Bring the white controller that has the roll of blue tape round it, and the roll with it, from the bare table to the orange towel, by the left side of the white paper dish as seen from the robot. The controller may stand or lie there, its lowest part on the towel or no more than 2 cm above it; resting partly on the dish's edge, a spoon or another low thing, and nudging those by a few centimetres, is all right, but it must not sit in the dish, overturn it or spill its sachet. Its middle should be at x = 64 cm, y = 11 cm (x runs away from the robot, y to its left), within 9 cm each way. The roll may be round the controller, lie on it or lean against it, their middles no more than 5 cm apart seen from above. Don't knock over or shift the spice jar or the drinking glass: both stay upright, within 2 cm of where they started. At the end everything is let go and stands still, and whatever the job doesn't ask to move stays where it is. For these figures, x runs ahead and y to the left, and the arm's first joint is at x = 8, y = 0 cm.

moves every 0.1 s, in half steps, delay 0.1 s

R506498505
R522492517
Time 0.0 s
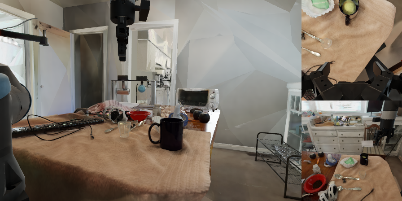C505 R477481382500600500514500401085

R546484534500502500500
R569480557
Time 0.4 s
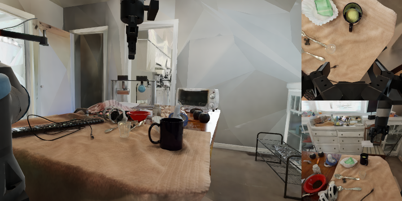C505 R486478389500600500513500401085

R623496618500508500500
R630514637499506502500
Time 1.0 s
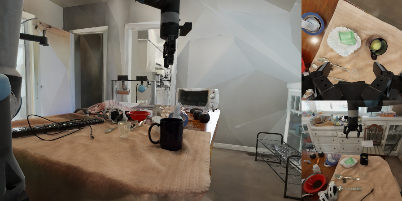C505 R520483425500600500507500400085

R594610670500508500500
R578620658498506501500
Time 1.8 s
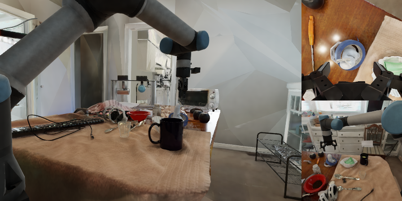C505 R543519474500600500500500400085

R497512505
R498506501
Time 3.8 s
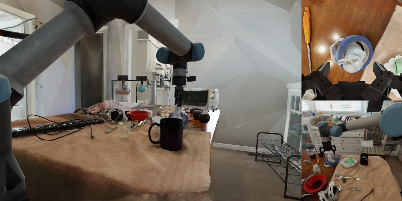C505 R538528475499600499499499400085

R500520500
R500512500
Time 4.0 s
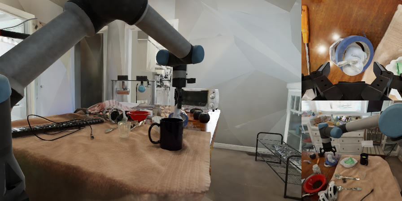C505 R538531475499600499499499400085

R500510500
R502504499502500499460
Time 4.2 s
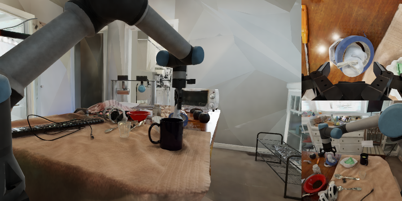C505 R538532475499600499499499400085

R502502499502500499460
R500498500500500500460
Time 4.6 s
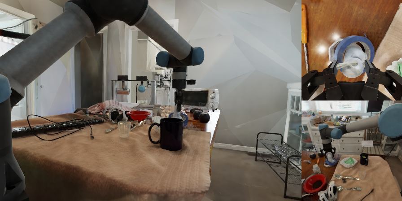C505 R538532475499600499499499400041

R502492499502500499460
R502488499502500499460
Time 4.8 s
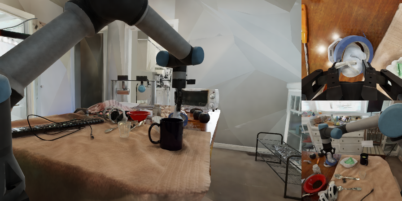C505 R538532475499600499499499400040

R502484501502500499460
R502476501
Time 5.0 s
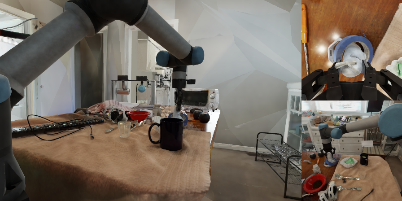C505 R538532475499600499499499400040

R502470501
R502462501501502498490
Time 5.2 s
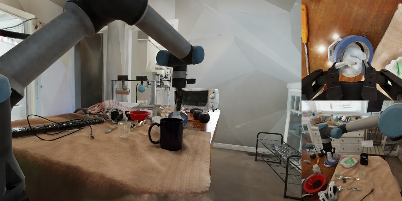C505 R538530475499600499499499400040

R502456501501504498490
R502452501501506498490
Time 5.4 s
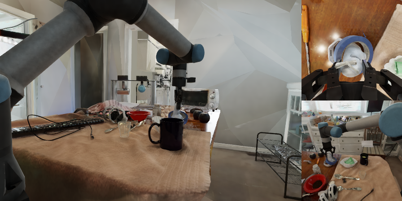C505 R538529475499600499499499400040

R502452501502508499490
R502452501502508499490
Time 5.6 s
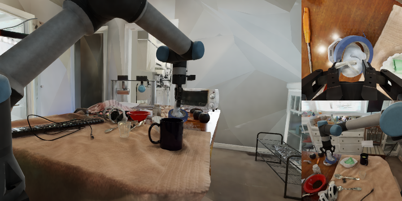C505 R538525475499600498496498400040

R502454501502508499490
R500454500503506497490
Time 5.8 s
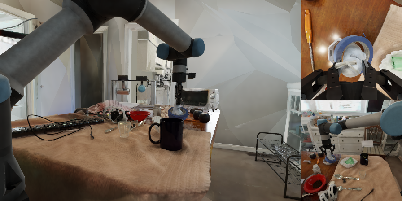C505 R537523475499600498494498400040

R498454499503506497490
R495452497503508497490
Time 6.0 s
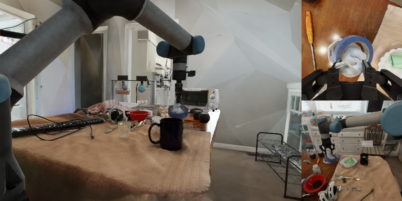C505 R537519475499600499492499400040

R494454495502508499490
R494452495502508499490
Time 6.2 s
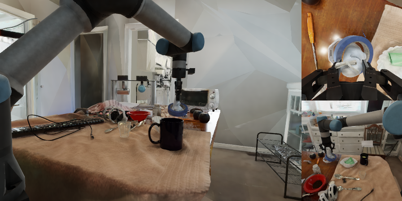C505 R537516474499600499489499401040

R495454497502506499490
R498466499
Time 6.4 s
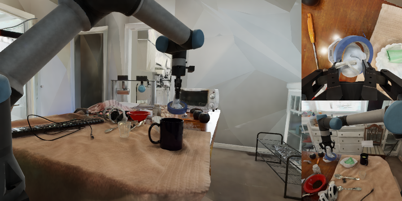C505 R536514474499600498488498401040

R500478500
R502486501
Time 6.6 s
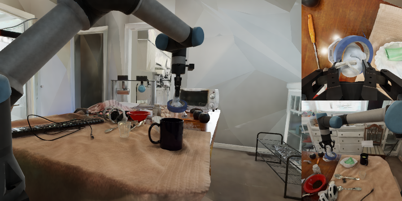C505 R536513473499600498486498401040

R502486501
R502486501
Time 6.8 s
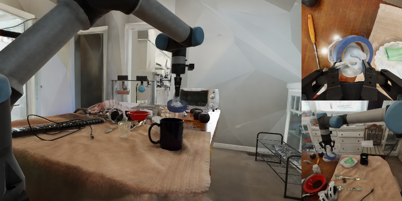C505 R536512474499600499486499401040

R501490502
R502494501
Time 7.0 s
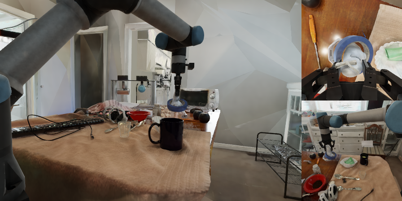C505 R536511474499600499486499401040

hold
hold
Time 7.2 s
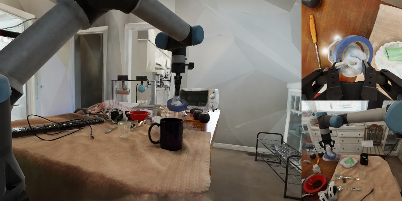C505 R536511474499600499486499401040

hold
hold
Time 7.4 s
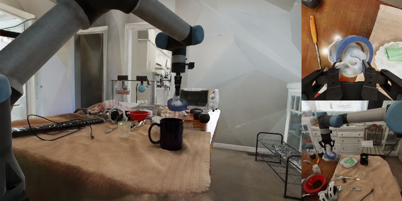C505 R536511474499600499486499401040

R493498496500504500490
R469498488500512500490
R438498474500526500490
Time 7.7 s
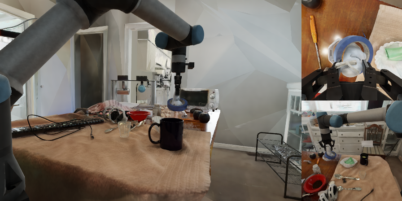C505 R535510473499600500484499401040

R408500463500536500490
R385502451500544500490
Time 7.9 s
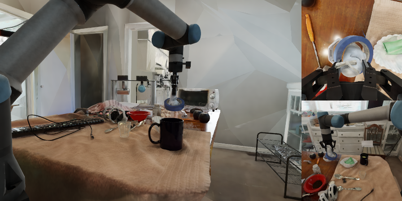C505 R530510471499600500477500403040

R374506441500548500490
R372512436500548500490
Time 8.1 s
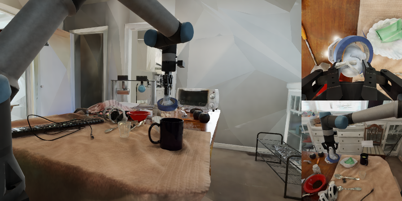C505 R516510465500600500460500409040

R383516437500544500490
R404516445498534501490
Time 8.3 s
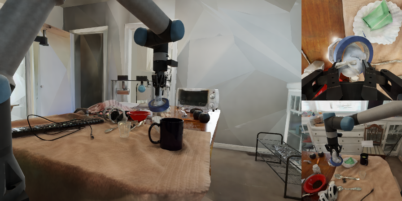C505 R506511459500600500447500415040

R437512462498522501490
R470508482498510501490
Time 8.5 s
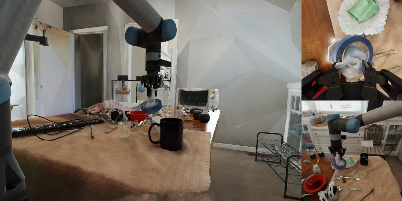C505 R499512455500600500440500420040

R488506495
R496506499
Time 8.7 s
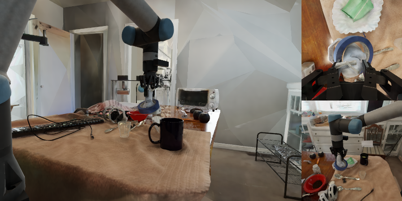C505 R498512454500600500438500421040

R496506499
R497506497
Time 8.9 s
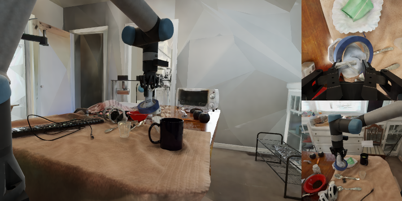C505 R498512454500600500438500421040

R497506497
R498504499
hold
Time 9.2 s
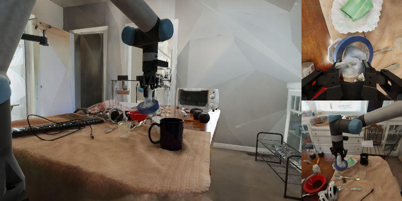C505 R498513454499600500439499421040

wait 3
R496512495500504500490
R493524490500510500490
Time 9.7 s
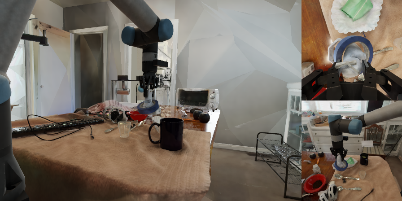C505 R497513454500600500438499421040

R490528488500514500490
R493528492500514500490
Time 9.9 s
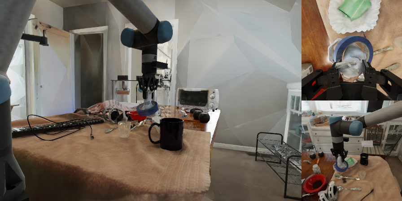C505 R496516453499600499435499424040

R498526492500514500490
R498530492500514500490
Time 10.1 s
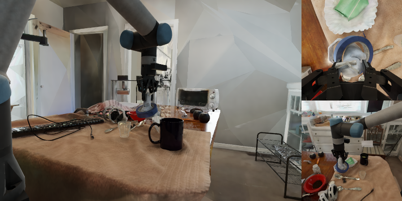C505 R496518453499600499433499426040

R500522494500510500490
R503526495
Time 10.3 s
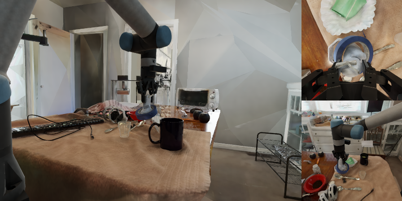C505 R496521452500600500429499430040

R507528494
R507536494
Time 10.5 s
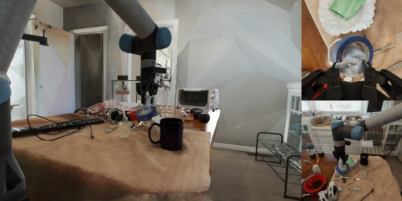C505 R496522452500600500429500430040

R507530494
R505524494
